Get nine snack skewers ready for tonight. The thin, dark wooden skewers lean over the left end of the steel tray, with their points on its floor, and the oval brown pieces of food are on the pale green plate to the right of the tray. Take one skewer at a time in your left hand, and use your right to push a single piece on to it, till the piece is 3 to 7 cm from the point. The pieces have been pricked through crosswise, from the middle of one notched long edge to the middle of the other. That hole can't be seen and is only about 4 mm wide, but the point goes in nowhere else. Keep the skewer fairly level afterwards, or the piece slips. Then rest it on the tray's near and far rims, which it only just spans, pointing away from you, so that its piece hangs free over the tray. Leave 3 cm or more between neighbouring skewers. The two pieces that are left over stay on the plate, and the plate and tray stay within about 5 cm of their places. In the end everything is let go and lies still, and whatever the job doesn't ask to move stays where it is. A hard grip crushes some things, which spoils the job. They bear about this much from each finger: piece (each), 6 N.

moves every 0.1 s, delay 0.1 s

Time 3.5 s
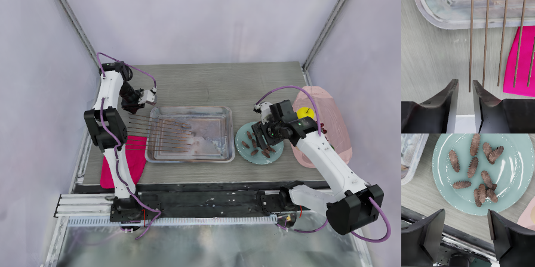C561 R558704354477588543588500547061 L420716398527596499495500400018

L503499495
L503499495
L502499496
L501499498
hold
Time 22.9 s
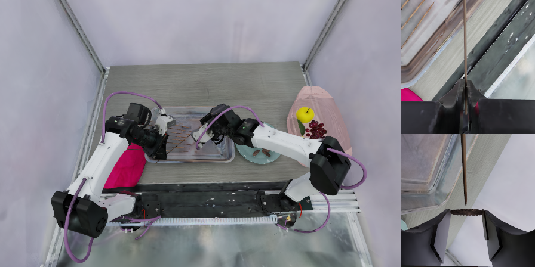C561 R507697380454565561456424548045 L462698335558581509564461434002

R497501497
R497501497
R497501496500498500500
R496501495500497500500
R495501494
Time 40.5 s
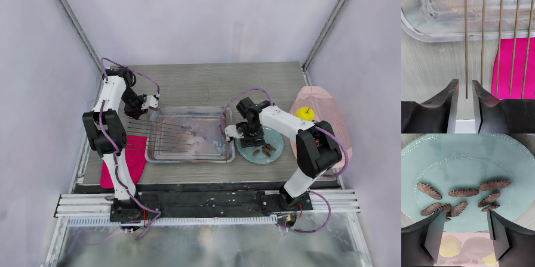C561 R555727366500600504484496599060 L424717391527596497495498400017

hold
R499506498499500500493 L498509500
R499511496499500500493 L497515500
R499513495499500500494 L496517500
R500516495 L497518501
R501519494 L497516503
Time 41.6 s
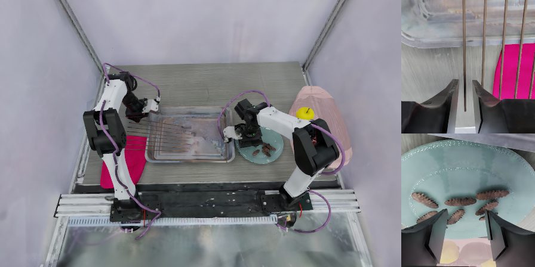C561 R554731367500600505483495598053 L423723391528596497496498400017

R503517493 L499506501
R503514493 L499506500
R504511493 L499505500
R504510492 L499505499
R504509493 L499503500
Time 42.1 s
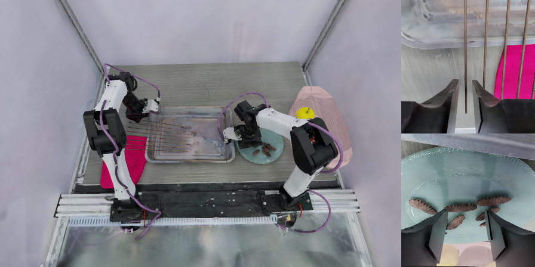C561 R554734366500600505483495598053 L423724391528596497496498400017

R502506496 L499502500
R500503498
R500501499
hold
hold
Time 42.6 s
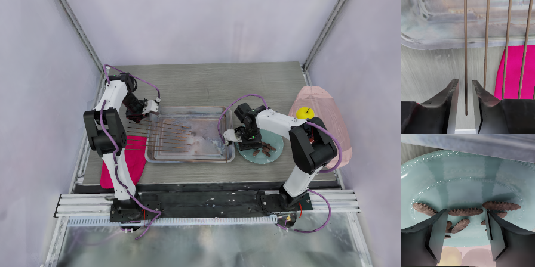C561 R555735365501600503484497599053 L423725391528596497495498400017

R500501499
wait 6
R500501499500500500490 L500499500500500500482
R500501499500500500490 L499499500500500500482
R500501500500500500493 L499499500500500500491
R499501503
R499501503
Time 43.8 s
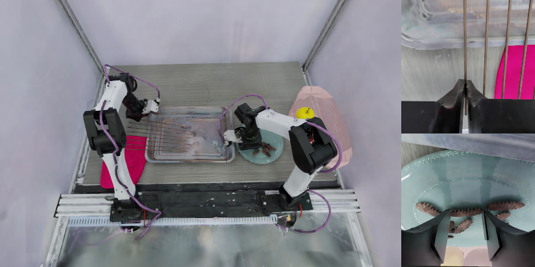C561 R555736364501600502484498599045 L423725391528596497496498400002

R499501503
R499501503
R499501503
R499501503
R499501503
R499501503
R499501503
R499501503
R499501503
R499501503
R499501503
R499495503 L500493501
R499490503 L499486501
R497480504503498501500 L498473498500497498499
R494470506505497502500 L497465495501495496499
R487459511509494505500 L499460486500490493499
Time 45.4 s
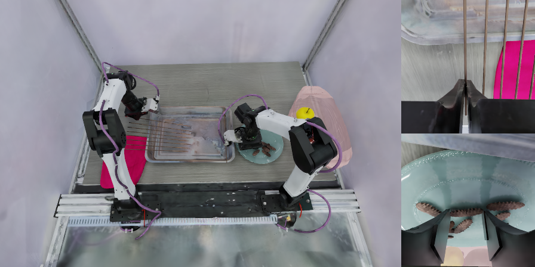C561 R555735364501600502484498599045 L422721391528596497496498400002

R480449514513491508500 L503457478499486490499
R475444518517488510500 L512457469498483489499
R474445518518486510500 L520458463499480488499
R480457514514488507500 L520468468499484491499
R481461514513489506500 L524480463496484491499
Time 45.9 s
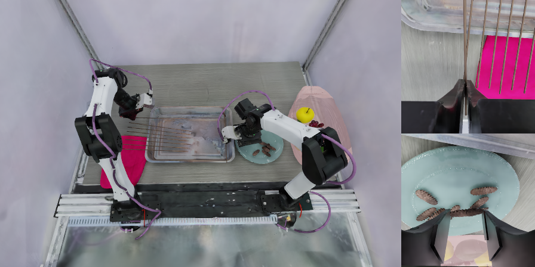C561 R549723367492599514477484596045 L422710383536593499510495401002

R480462515514489506500 L525488465495483491499
R480461516515489507500 L526494464495484492499
R477459519517488509500 L529490466497483492499
R475459521518488510500 L532486469499483492499
R475463521518488510500 L534487471499483492499
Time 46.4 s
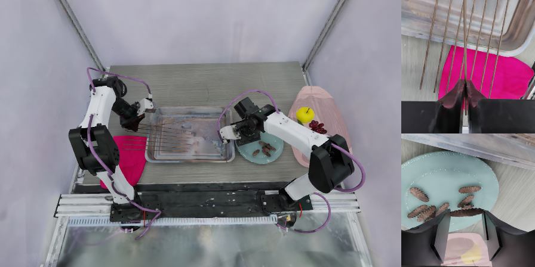C561 R545716368485596522468474591045 L428708368543590498527485405002

R474466521518488510500 L535487470498483492499
R474468520519488510500 L536488470497482492499
R476471518518489509500 L535490471497483492499
R477475516517488509500 L537489470497483492499
R477476516517488509500 L538488470497482491499
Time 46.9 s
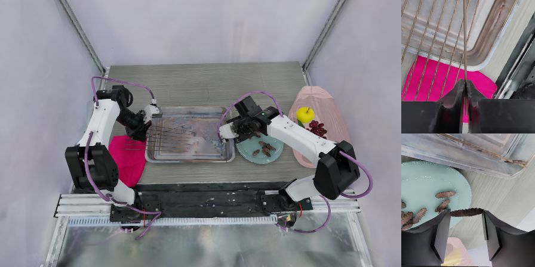C561 R538710372473590534462458582045 L439705355548588500542477412002

R477476516517489509500 L538488471497482491499
R475476516518489509500 L539488472496482491499
R473476515518489510500 L539488474496482491499
R474477514518489509500 L537489476496483491499
R478477513516491508500 L530491483497486492499
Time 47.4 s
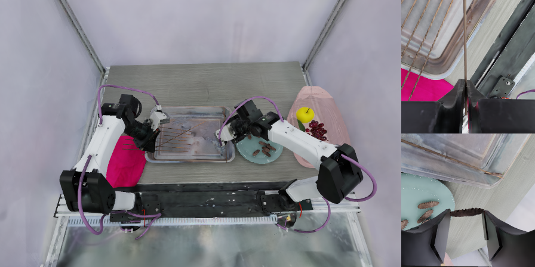C561 R532709375462583541457446572045 L451701342552585503555470422002

R477477514516491508500 L526492488498487493499
R477478513516492508500 L523494491498489493499
R478480512515492508500 L522495491499490494499
R479480511514493508500 L520494493500492494499
R481478511513494508500 L518494495501493494499
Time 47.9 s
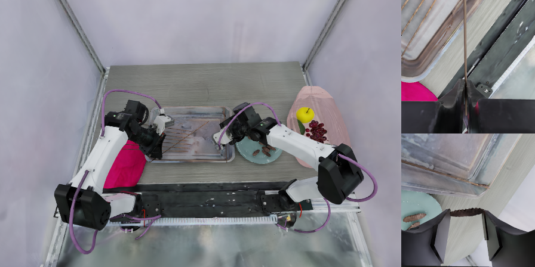C561 R526710376455577545454437563045 L458699335555584505562464431002

R484477511512495507500 L514496499501494495499
R484479509511495506500 L510498501501496496499
R484480509511495506500 L509498503502497496499
R484482508512495506500 L508498503503499496499
R483483508512494506500 L507499503503499496499
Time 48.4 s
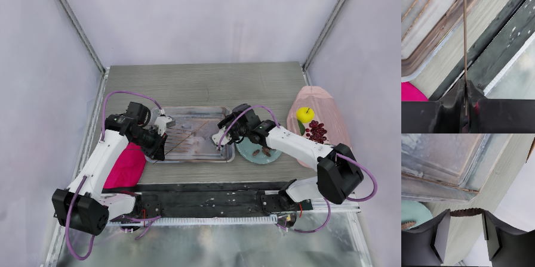C561 R523709378449572547455431557045 L460698334555583507565462435002

R486483508510495505500 L507499503503500497499
R488480509509496504500 L507498503503500497499
R490481509508498504500 L505498503503500498499
R492482508507498503500 L503499502
R492483507507498503500
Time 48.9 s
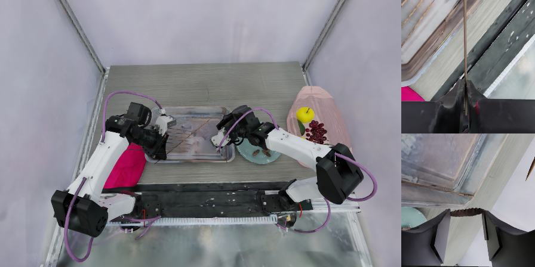C561 R521709378446569548455428553045 L462698334557581509565462434002

R493484506506498503500
R493485506506499502500
R495487505504499502500
R497489504503500502500
R499491504
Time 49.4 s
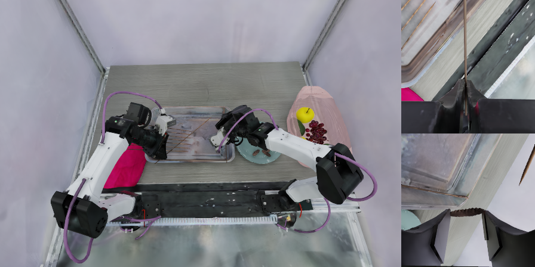C561 R519707379444567550455426549045 L462698335558581510565462434002

R499491504
R499492503
R500493503
R500495502
R501497501
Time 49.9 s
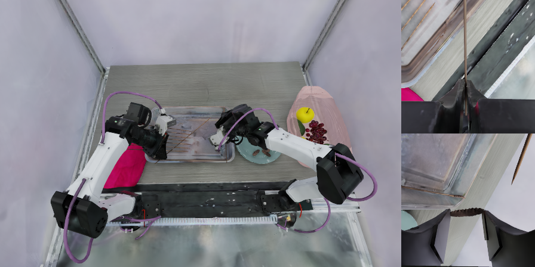C561 R518706379444565551456424548045 L462698335558581510565462434002

R501498501
R502499500
hold
hold
R501502500
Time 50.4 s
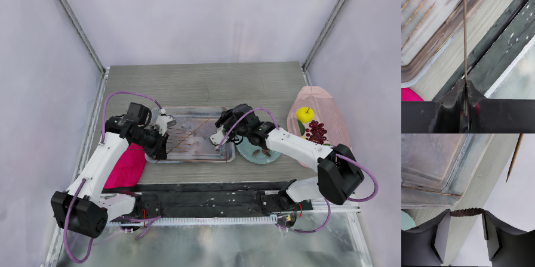C561 R518704380443564551456424547045 L462698335558581510565462434002

R501503500
R501503500
R501503499
R501503499
R501503499
R492496501499502499500
R483489502499504500500
R474483504499506500500
R471484504497508500500
R481496502496507498500
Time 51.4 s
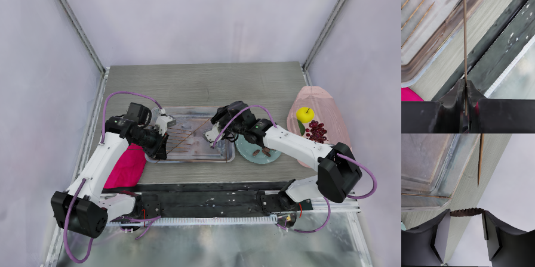C561 R512697381443562554459421546045 L462698334558581510565462434002

R491504501495506497500
R501511499495505496500
R503512499496503496500
R501511498496502497500
R499510498497501498500
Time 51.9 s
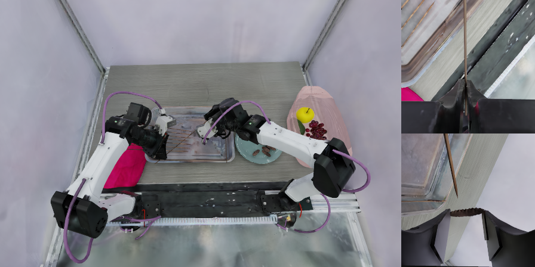C561 R509695382446563556461422550045 L462698334558581510565462434002

R499509498497500498500
R498509498497500498500
R498508498
R498505498
hold
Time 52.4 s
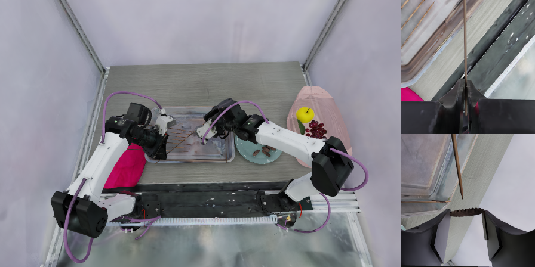C561 R509697381447565555460424552045 L462698334558581509565462434002

hold
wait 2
R498499499501499500500
R497500496
R496500496
R496500496501498500500
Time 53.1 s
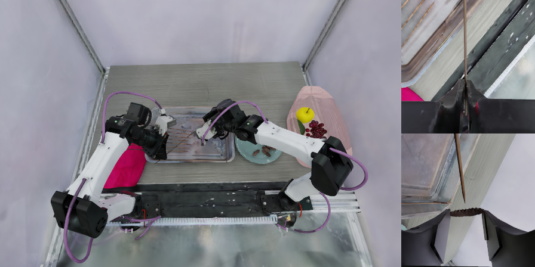C561 R508698381447565554460425552045 L462698334558581509565462434002

R498500497
R498500497
R497500496500498501500
R497500496
R497500496
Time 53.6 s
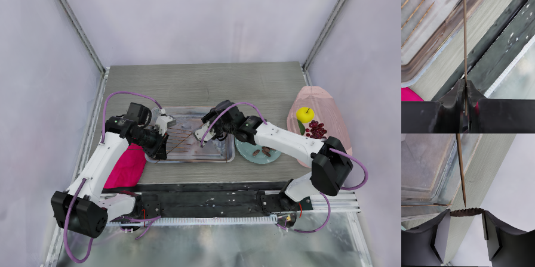C561 R507697380447565554459425551045 L462698334558581509565462434002

R497501495500498500500
R495500494
R495500493500497500500
R494500492500497500500
R494500492
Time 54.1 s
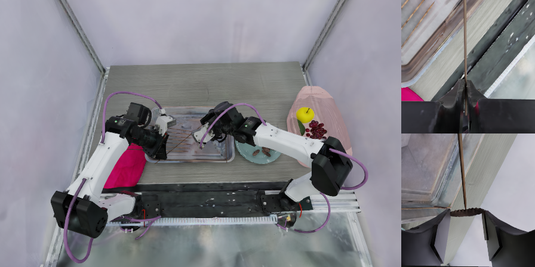C561 R505698378446565553458425550045 L462698334558581509565462434002

R494500492500500500500
R494500492
R495500493500502501500
R495500494500503501500
R494500494
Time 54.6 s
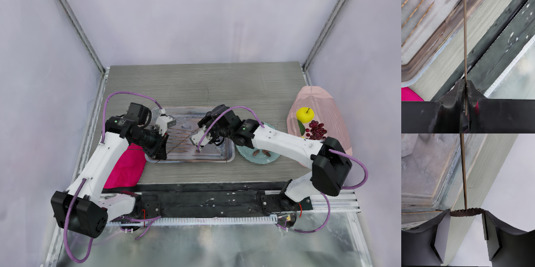C561 R502697375445565552458424550045 L462698334558581509565462434002

R494500495
R493500495500502500500
R493500495
R492500494
R493500494
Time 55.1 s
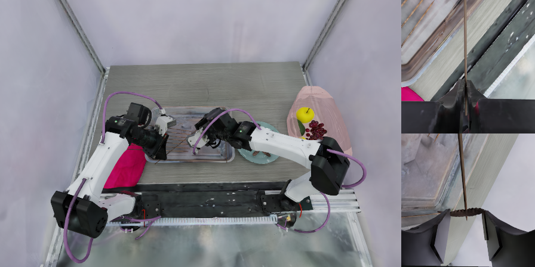C561 R500698373447565554459425551045 L462698334557581509565462434002

R493500494
R492499494500501501500
R492500493
R492500493
R492500493500501501500
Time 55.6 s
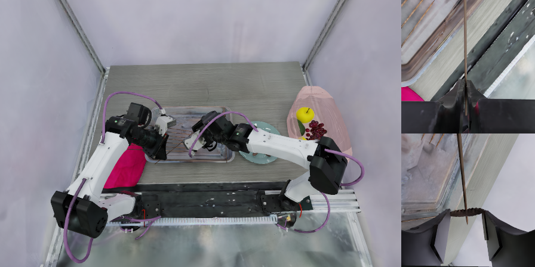C561 R498698370447565554459424551045 L462698334557581509565462434002

R493500495
R495500497
R497500499
hold
hold
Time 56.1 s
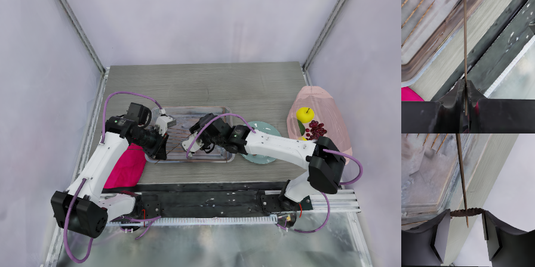C561 R496697369447565554460424551045 L462698334557581509565462434002

hold
hold
R500500500500501500516
R500500499500500500516
R503496497500500500512
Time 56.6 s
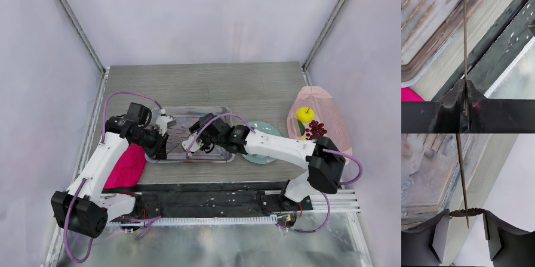C561 R496698369447565554460424552054 L462698334557581510565462434002

R506492494
R516488489499501500500
R526482484497502501500
R539484484492506503500
R548492486488508503500
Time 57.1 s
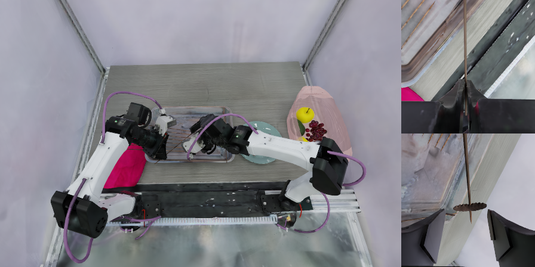C561 R498695366448566554460425553060 L462698334557581510565462434002

R543505489487507501500
R547520491483508499500
R549529488479508499500
R547528487480507500500
R548524486479507501500 L507501502501497501499
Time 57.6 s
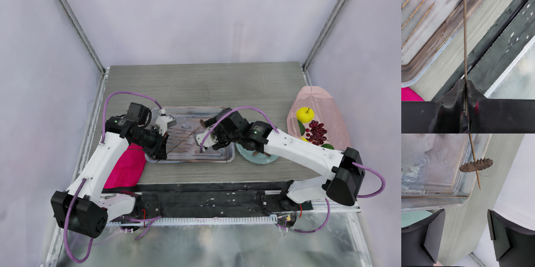C561 R513693365451570551471431566060 L462698334557581510565462434002

R547523484479507502500 L513503504501494502499
R542523484480505502500 L515504506502493503499
R545525482478506502500 L521506511504487505499
R545526480477505503500 L526507517506482506499
R541524480479505503500 L527507518507481506499
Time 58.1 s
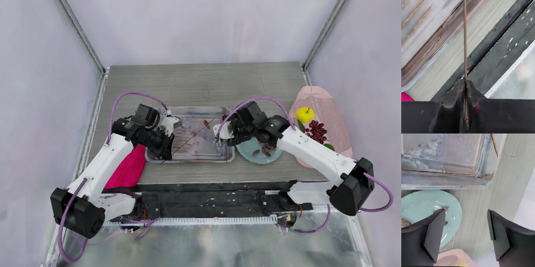C561 R529696365454577543482444581060 L468700334555583511568464436002

R542524479478505503500 L529506522508477506499
R540524477477504503500 L530507527508474507499
R537523478479503503500 L528507526508476507499
R538522478479503504500 L530507527509475507499
R537521477478502505500 L532503530511474506499
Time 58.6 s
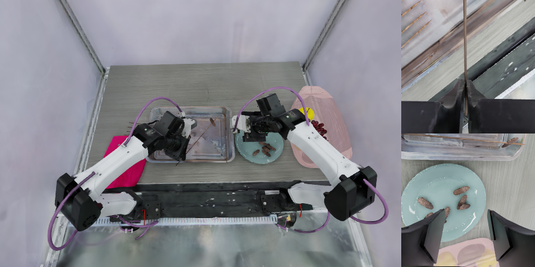C561 R546701365456584533497462593060 L480705337542588523581475447002

R533519478479501505500 L530498530512475504499
R534519478478502505500 L535495532513475503499
R532515479479501507500 L535493533514474503499
R527510482482501508500 L533492531513476503499
R526508483484502508500 L536495529513476504499
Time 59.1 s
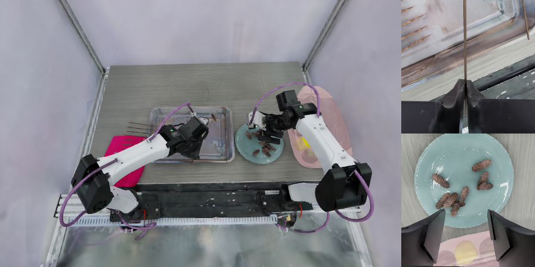C561 R562707362457588518509484598060 L492710342526590536593487464002

R519507482485500508500 L535496530514474505499
R512505483487499507500 L528495527513477504499
R505502485491498507500 L526499524512477506499
R497500485494497506500 L522502522511476507499
R493498486496497506500 L516498519510481506499
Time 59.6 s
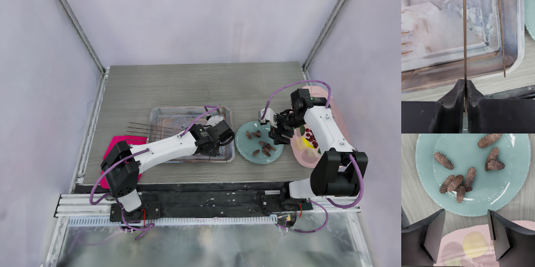C561 R571710361456589510514496599060 L507714348512587547599496484002

R494498488496498506500 L510507513507485504499
R494498489497498506500 L499511508505489504499
R494498489497498506500 L498507509505491503499
R495498491497498505500 L499510508504493503499
R496499493498499503500 L499509507504495502499
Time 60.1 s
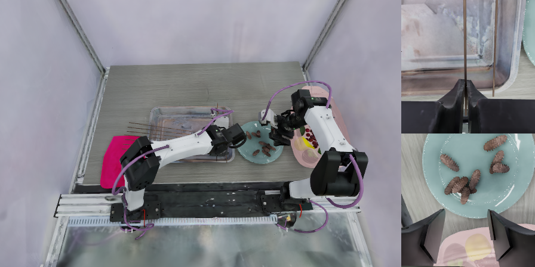C561 R570710359453588507512499599060 L512720349502587549600500496002

R498499495 L500508507504496501499
R499500498 L500507507504497501499
L499508506503497501499
L498509505502498502499
L498509504502498501499
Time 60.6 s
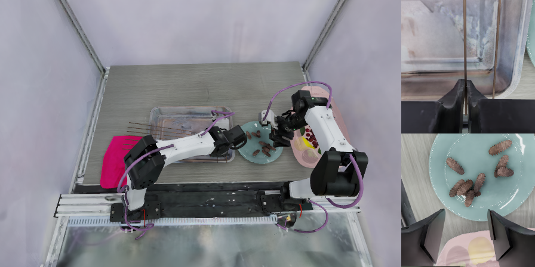C561 R569710358451587505511501599060 L512723350501587549600501498002

L498507504502498501499
L499507503501498501499
L500507503
L499505503
L499503504
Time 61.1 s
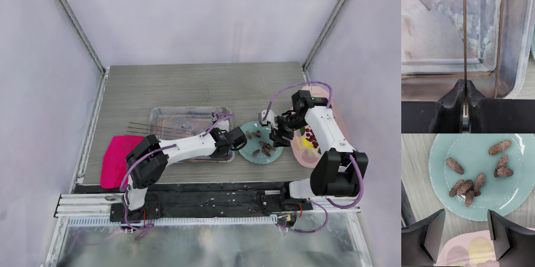C561 R569710358451587505511500599060 L512726350500588548600501498002

L498501504
L498501504
L498501503
R501502499 L498501503
R501502499 L497501503
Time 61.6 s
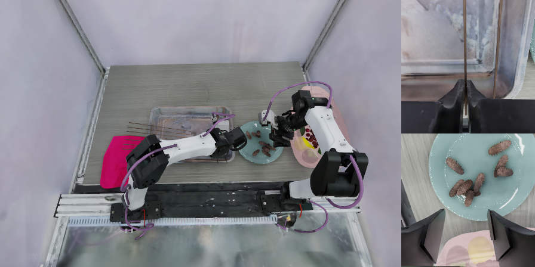C561 R569709358451587506511500599060 L513727350501588548600500498002

R501501499 L497500503
R501501499 L497500503
R501501499 L497500503
L497499502
L498499502
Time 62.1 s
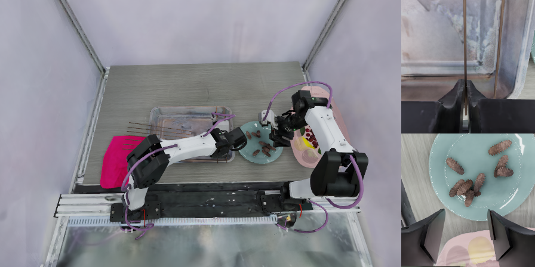C561 R569709358451587506511500599060 L513727350500587549600501499002

hold
hold
hold
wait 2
L499500499499500500517
L500500499499500500517
